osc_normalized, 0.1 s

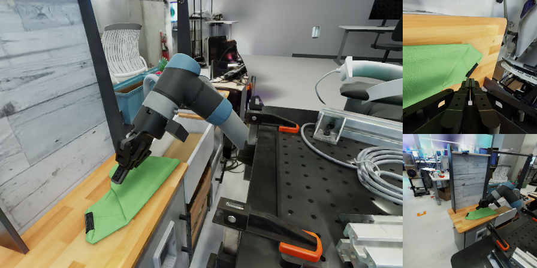R 618 616 444, 28 66 -69, -11 74 66, 1. Camera 332 905 752, 28 -83 -49, -95 -32 0

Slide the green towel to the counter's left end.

[0.010, 0.025, -0.059, 0.000, 0.000, 0.000, 1.00]
